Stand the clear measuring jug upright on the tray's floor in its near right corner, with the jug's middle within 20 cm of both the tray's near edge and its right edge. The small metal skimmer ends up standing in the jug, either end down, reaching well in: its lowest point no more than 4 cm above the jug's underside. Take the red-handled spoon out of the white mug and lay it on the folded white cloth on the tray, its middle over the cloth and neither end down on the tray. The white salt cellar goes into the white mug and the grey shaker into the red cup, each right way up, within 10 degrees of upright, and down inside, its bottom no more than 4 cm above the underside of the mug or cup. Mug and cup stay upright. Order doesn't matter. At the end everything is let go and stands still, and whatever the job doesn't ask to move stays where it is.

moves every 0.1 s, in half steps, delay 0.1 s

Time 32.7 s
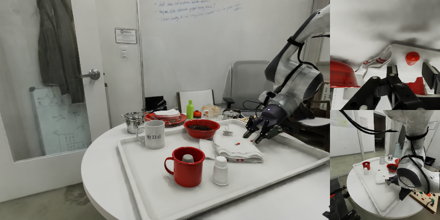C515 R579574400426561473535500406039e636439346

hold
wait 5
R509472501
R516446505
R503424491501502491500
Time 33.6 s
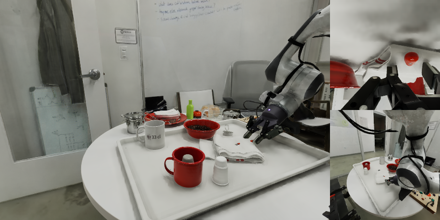C515 R579574400426561473534500406039e636439346

R489408470501504483500
R464418444501508475500
R447438429502510466500
R444458427504512465500
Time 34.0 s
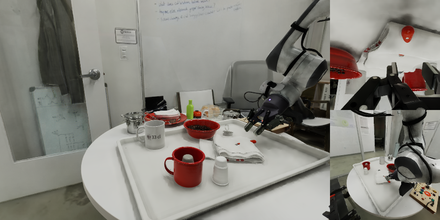C515 R578564399430567476532499405039e633429338

R439468425506514465506
R439472425506518465506
R448476434505518469500
R448474434507518469500
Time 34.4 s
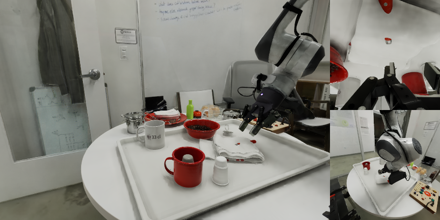C515 R570561390441578480528496404045e624419329

R446472435506518467500
R451474444506518471500
R446472439507518469500
R445472437506518467500
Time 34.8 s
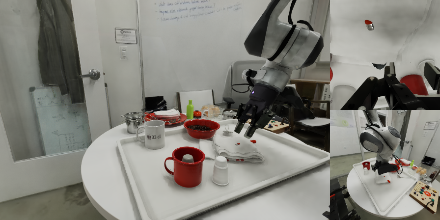C515 R561559380454587486520495402045e616413319

R451474444507514469500
R448474441507514469506
R446474439506516467506
R452476446506516471500
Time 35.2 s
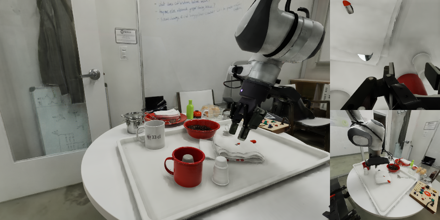C515 R552556370470595492512495401049e609409310

R452478448508516470500
R459478454506516473500
R465482463507516475500
R469484468504514480500
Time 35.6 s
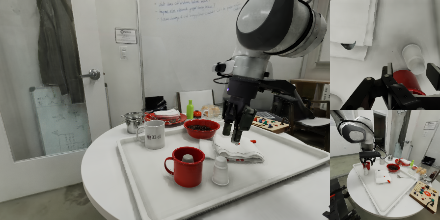C515 R544554361484599496506497400051e606407303

R483486478502510485500
R488488483500510485500
R494488487498508486500
R493488490498508486500
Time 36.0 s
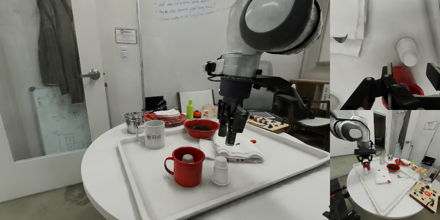C515 R539553357491600500502500400051e604407301

R491486490498506488500
R489486491498506488500
R489486491498506488500
R489486493498506488500
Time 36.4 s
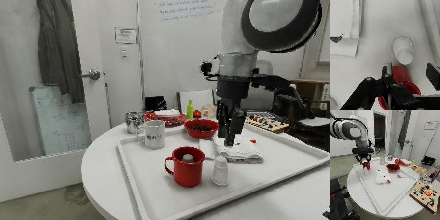C515 R538553354495600501500501400051e604407300

R491488497498506488500
R496488501497504490500
R499490504498504492500
R502490508498504494500
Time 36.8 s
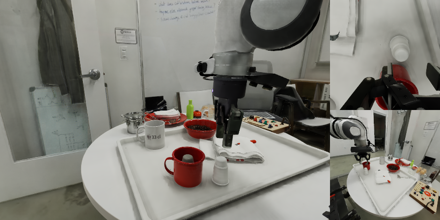C515 R536552353497600501499501400051e603407300

R502492508498504494500
R502492508498502494500
R499492504496502495500
R499494503
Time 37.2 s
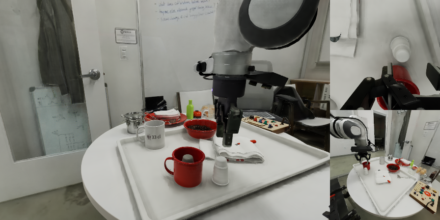C515 R537552353499600501498501400051e603407300

hold
hold
hold
hold
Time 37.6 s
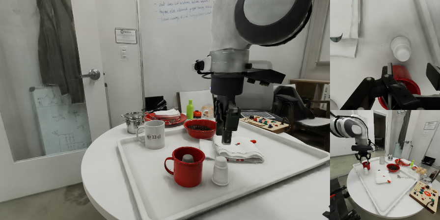C515 R536551354500600500497500400051e603407300

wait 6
R499520498
R501540497
R499562498
R496580501
R493590504
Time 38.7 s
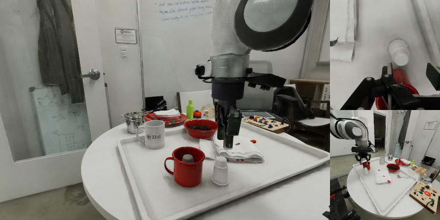C515 R538555353501600498497498400051e602408302

R491592505
R489568505
R485542507504498505500
R483520512506498505500
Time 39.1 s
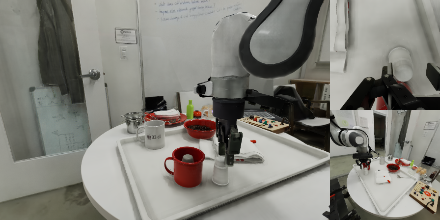C515 R539566352502600497496498400051e597412310

R483506512506498505500
R485502511506498505495
R486504510506498505495
R490506507503498503494
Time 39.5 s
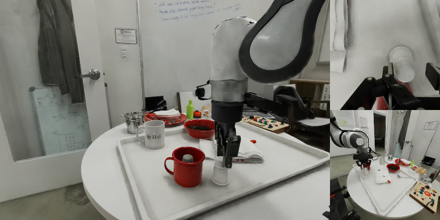C515 R538567353501600499497499400047e596413311

R493506504
R496506501501500502460
R499504503500500500460
R500502500500500500461
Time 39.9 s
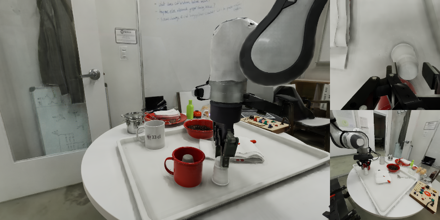C515 R537567353500600500498500400036e596414312

R500502500500500500469
R500502500500500500469
R500502500500500500469
R500476500
R500452500
R501416497500506500490
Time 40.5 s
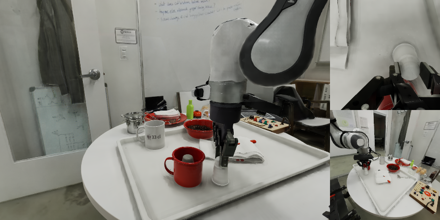C515 R536567354500600500498500400032e596413312

R505386494497512499490
R512358490497516497490
R515344489497518497490
R519354486497518499490
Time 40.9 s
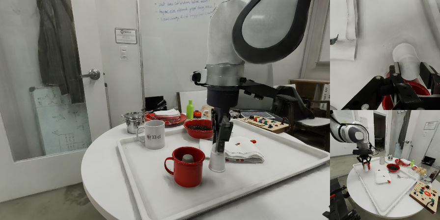C515 R534555356499600501490501400032e600409305

R521370481497516499490
R521414479497510497490
R521450479495506497490
R518476478495504497490
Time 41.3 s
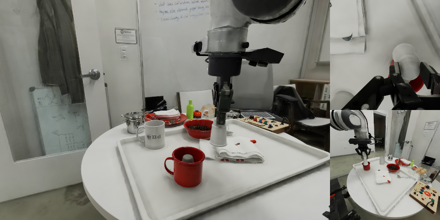C515 R534539356499600502483502401032e606405293

R516490478493504498490
R516494478493502498490
R516492478493502498490
R513492481
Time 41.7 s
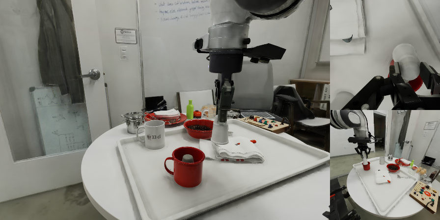C515 R535538355500600501482501402032e607404291

R511490488
R506490494
R506494498
hold
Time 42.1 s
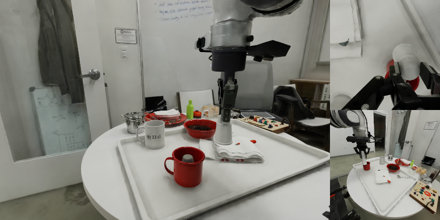C515 R536537353500600500481500402032e608404289

hold
hold
R496502501
R496502501
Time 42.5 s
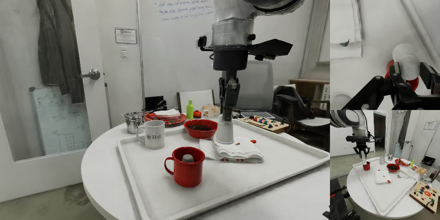C515 R537536353500600500482500402032e609404289

R496502501
R496502501
R496502501
R496502501
R496502501
R476500524500504500490
R458500547500508500490
R440498569500512500490
R434502583499516498490
R432506590499516496490
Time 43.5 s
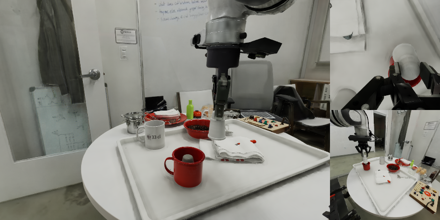C515 R533535357498600500480500402032e608404291

R449510572499512496490
R449512572498512494490
R448510577500514494490
R441506585500516494490
